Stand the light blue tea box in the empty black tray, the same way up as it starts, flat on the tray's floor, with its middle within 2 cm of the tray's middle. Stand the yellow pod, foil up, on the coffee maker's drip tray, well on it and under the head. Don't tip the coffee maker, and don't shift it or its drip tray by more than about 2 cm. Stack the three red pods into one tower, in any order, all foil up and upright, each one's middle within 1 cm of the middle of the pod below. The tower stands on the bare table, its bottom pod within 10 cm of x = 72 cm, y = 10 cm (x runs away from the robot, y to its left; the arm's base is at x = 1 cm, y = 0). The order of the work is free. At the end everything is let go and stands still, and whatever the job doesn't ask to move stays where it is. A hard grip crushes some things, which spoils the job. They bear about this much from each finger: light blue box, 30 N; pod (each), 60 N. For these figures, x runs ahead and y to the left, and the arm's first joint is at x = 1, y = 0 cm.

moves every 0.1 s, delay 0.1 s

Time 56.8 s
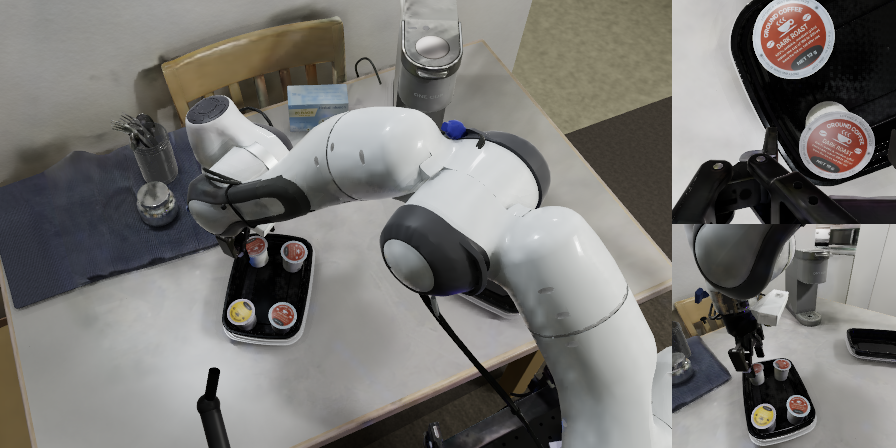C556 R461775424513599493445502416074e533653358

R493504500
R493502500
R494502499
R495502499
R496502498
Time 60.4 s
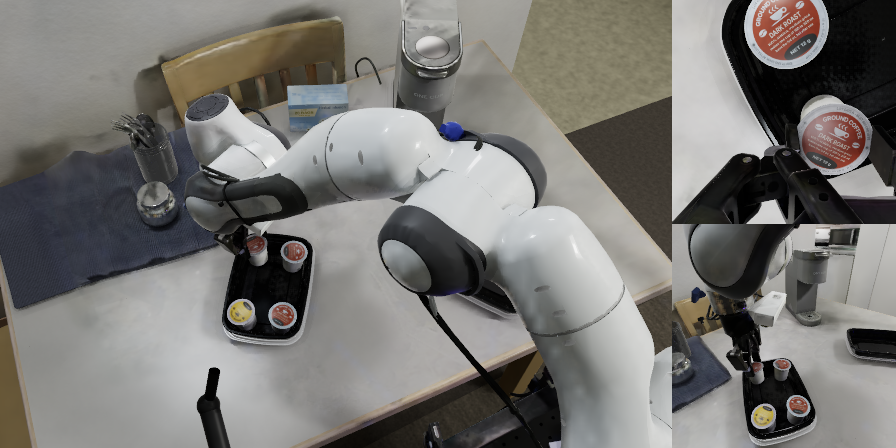C556 R459774424512599492444500417050e533654359

R506463505
R518471518500500501490
R528478530501500502490
R539490542502500503490
R544500550503501504490
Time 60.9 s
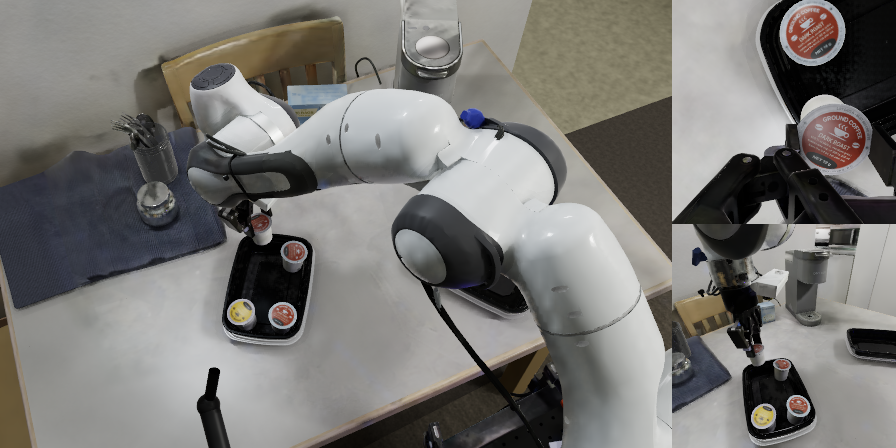C556 R464763430511599492445499417050e537649359

R540513547504501505490
R534523540505500506490
R521527527506500507490
R512528518506499507490
R504522510505499505490
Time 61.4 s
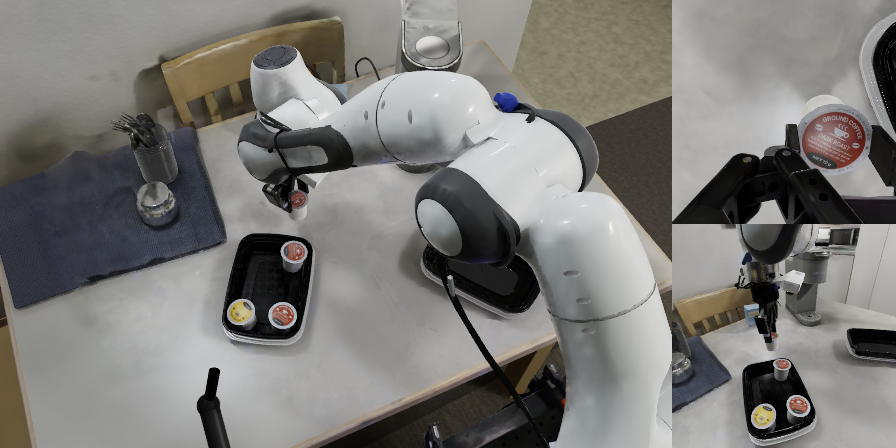C556 R479768445504600496444499417050e544648364

R500516507504499504490
R497508506503499503490
R496503506503499502490
R496501506
R496500506
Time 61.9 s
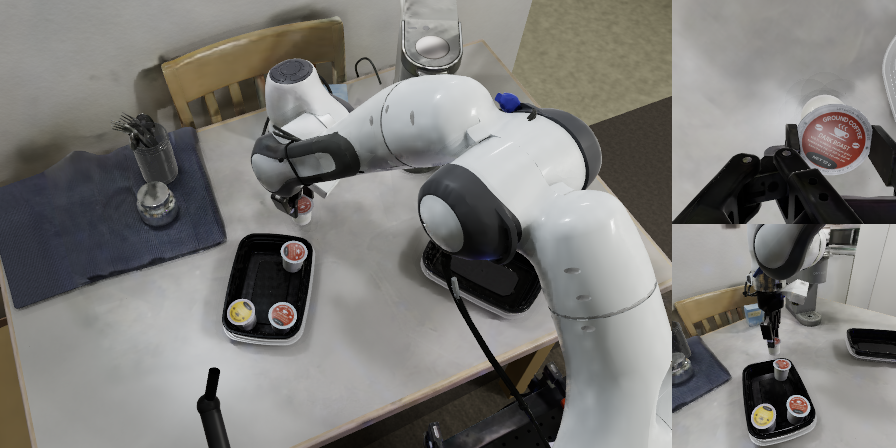C556 R480773446501600498444499417050e545649365

R496500505
R496500505
R497500504
R498501503
R499501502
